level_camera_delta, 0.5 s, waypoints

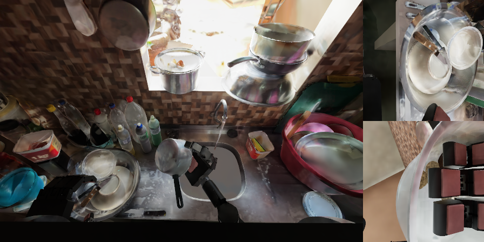R -14 563 366, 0 -62 78, -93 29 23, 0, tips -18 92 163, -19 100 130, -25 99 89, -23 120 66. L -358 644 142, 79 31 54, 61 -24 -76, 100, tips -28 -95 161, 20 -200 201, 15 -225 176, 13 -242 144. Base. Camera 862, -1 75 66, 100 1 0

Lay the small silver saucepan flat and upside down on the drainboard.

R500500500500500500500t500500500i500501501m500500500r501499499 L537516552495501481499t500500500i501500500m501500500r500500500 B500500500
